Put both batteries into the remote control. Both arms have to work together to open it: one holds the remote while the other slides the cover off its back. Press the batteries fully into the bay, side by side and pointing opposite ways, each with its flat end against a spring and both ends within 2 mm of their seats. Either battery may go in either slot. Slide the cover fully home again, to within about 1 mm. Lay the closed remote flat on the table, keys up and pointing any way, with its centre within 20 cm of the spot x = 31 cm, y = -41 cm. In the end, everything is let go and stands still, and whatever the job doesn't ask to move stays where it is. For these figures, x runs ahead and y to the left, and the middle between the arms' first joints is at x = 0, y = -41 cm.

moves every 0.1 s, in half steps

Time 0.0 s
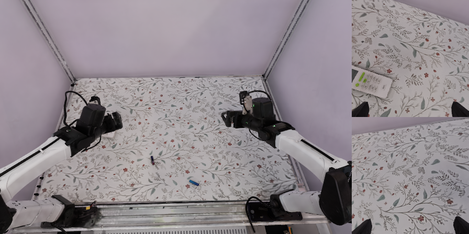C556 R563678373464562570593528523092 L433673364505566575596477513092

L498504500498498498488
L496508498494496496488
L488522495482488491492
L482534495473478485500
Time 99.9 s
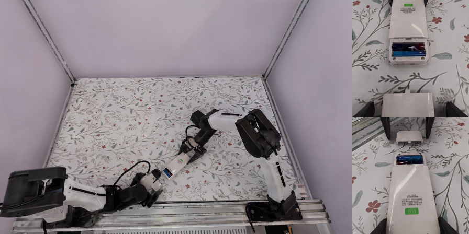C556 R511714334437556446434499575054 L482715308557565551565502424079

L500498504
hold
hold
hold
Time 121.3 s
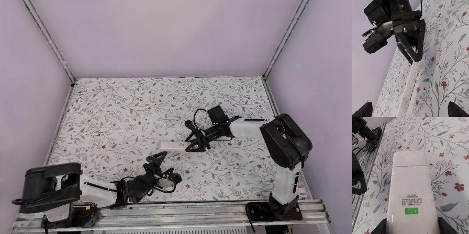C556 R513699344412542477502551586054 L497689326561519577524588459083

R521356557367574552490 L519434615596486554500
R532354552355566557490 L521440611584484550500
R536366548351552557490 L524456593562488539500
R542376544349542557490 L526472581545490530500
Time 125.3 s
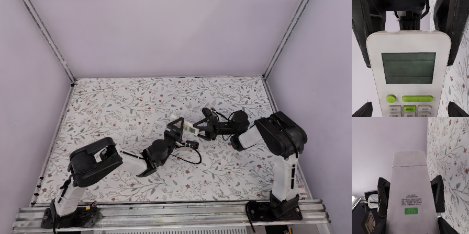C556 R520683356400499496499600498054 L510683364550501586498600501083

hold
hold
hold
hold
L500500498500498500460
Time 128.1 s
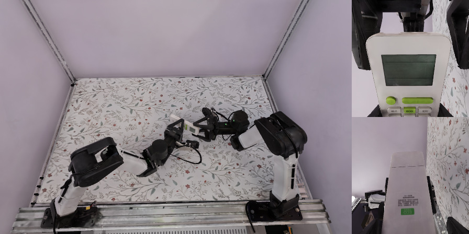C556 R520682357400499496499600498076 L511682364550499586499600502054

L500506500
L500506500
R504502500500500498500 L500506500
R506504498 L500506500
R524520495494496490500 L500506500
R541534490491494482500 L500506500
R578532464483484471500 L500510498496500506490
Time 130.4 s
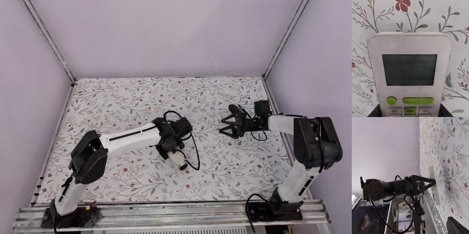C556 R549680359400506498506600498076 L499707339510599511416514448055

R502484492499494514500 L477532475463504526490
R502486492499494514500 L485532485479504513490
R502486492499494514500 L492532492488504505490
R502488492499494514500 L488532491492504504490
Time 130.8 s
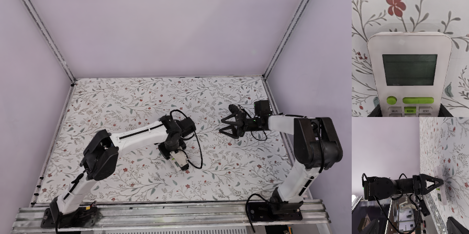C556 R549680359400506498506600497076 L499711339505600504415506447055

R500488492501494514500 L484534489492504506490
R500486492501494514500 L479536485490504508490
R500486492501494514500 L473534481488504509490
R502488492501494514500 L473528481488504509490
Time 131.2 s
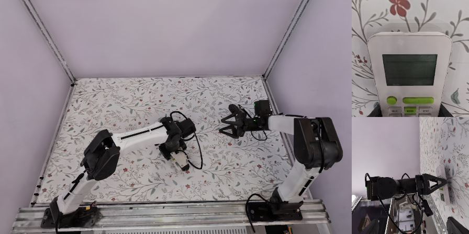C556 R549680359400506498506600497076 L500714339506600505415508447055

R502488492499494514500 L473524481488504509490
R500488490499494514500 L475520483488504509490
R500488490497494514500 L475518483488504509490
R501488488497492514500 L473518481488504509490
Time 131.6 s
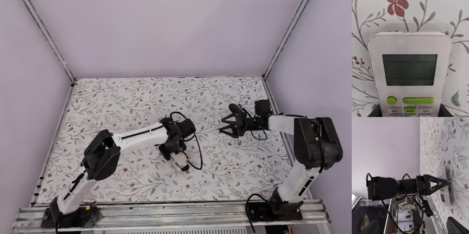C556 R549680359400506499506600498076 L500714339506600505415507448055

R501488488497492514500 L473518481488504509490
R501488488497492514500 L475514483490502510490
R500486490499492514500 L482510489492502508490
R500486490499492514500 L486504493494500506490
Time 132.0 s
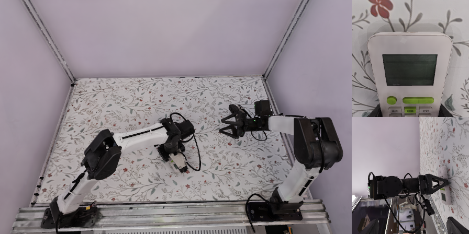C556 R549680359400506498506600497076 L498716338504600501414504449055

R500486492499492514500 L492502496
R500486492499492514500 L492502496
R500486492499492514500 L492502496
R500486492499492514500 L496500498
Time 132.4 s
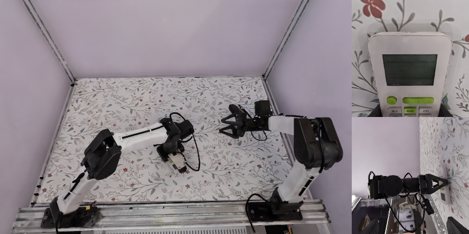C556 R549680359400506498506600497076 L497716337502600499414502449055

R500486492499492514500
R500486492499492514500
R500486492499492514500 L504500502
R500486492499492514500 L504500502
R500486492499492514500 L504500502
R500486492499492514500 L504500502
R500486492499492514500 L504500502
R500486492499492514500 L504500502
R500486492499492514500 L504500502
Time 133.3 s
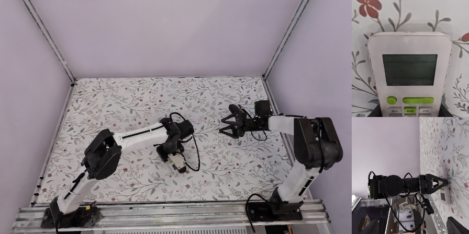C556 R549680359400506498506600497076 L496716337502600499414501449055

R498486492500496510500 L504500502502500498519
R498486492500496510500 L504500502502500498519
R498486492500496510500 L504500502502500498518
R500486494500496510500 L504498502
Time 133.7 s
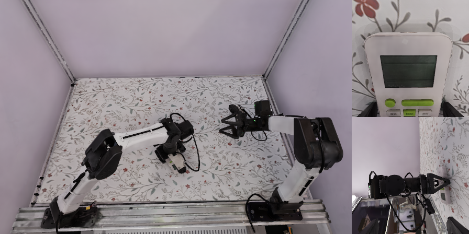C556 R550680359400506498506600497076 L496717337501600499414500449072

R500484494500496510500 L504494502
R498486494500496510500 L504494502
R498486492500496510500 L502494502
R500486492502496510500 L496492498500500500500
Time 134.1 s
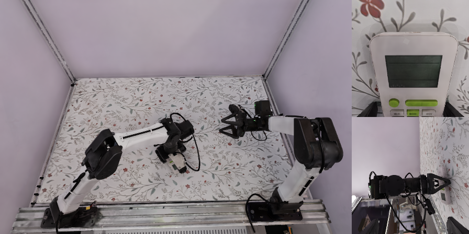C556 R549680359400506499506600497076 L497717337502600499414501449072

R500486492500496508500 L490488494498500504500
R500484494500496508500 L486470491498500506500
R500484494500494508500 L480450489496500508500
R500486494500494508500 L480416489496500506500
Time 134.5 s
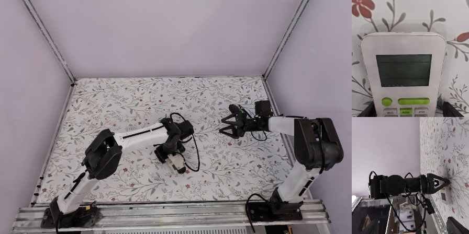C556 R549680359400506499506600497076 L495716336499600498414498449072

R500488494500494508500 L484386491498500504500
R500488494500494508500 L490382496
R500488494502494508500 L492384498502500498500
R500486494502494508500 L496410500502500496500
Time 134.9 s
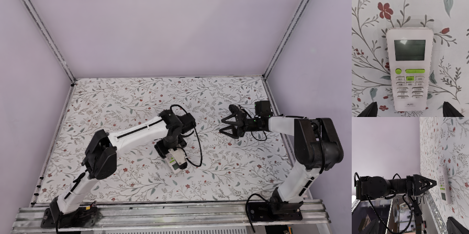C556 R550680359400506499506600497076 L497704337500600498414499449072

R500486494502494508500 L496436500502500496500
R500486496500496508500 L496452500
R500484498502496508500 L496460502
R500484498502496510500 L496464502
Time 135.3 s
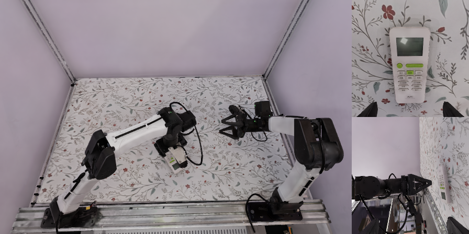C556 R550680358400506498506600497076 L497701337500600498414499449072

R500484498502496510500 L496466502
R500486496500496510500 L498466502
R500488496500496510500 L498468502
R500488496500496510500 L498470502
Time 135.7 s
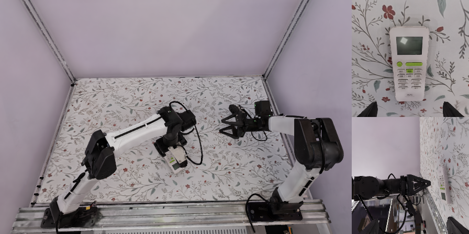C556 R550680358400506498506600497076 L496699337500600498414499448072

R498488496500496510500 L498476502
R500488496500496510500 L498480500
R500488494498496508500 L500488500
R500488492498496508500 L502496500
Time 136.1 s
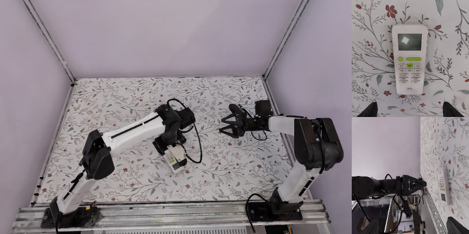C556 R549679359400506499506600498076 L496696337502600499415501448072

R498490490498494508500
R498490490498494508500 L502506498
R498490490498494508500 L500508498
R500490490498494508500 L500508498
R498490490498494508500 L500508498
R498490490498494508500 L500508498
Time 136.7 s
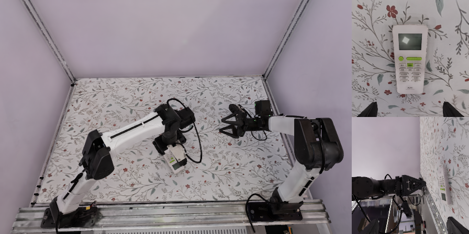C556 R549680359400506499506600497076 L496696337502600499415501448072

R500488492500496508500 L500506498
R500486494502496508500 L500506500
R500484496502496508500 L500506500
R500484496502496508500 L500506500
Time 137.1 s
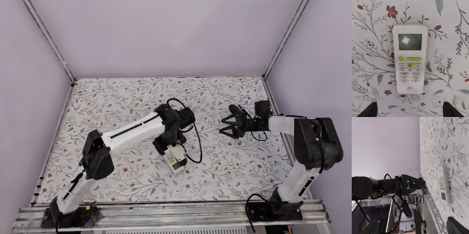C556 R550680359400506498506600497076 L496696337502600499415501448072

R500486496502496510500 L500506500
R500488494500496510500 L500506500
R500488494500496510500 L500506500
R500486494500496510500 L500506500
R500486494500496510500 L500506500
R498486492500496510500 L500506498
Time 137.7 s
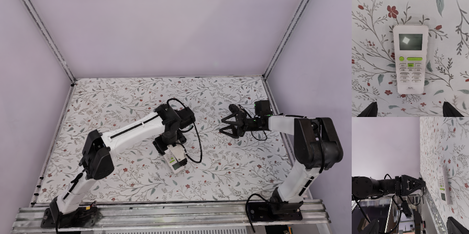C556 R549680359400506498506600498076 L496696337502600499414502448072

R498486492500496510500 L500506498
R500488490498496510500 L498506500
R498488490498496508500 L498506498
R499490488498496508500 L498504498
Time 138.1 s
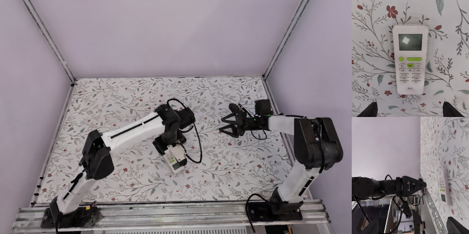C556 R549679360400505499506600498076 L496696337502600499414501448072

R501490486498494508500 L500504500
R501490486498494508500
R501490486498494508500
R499488488498494508500
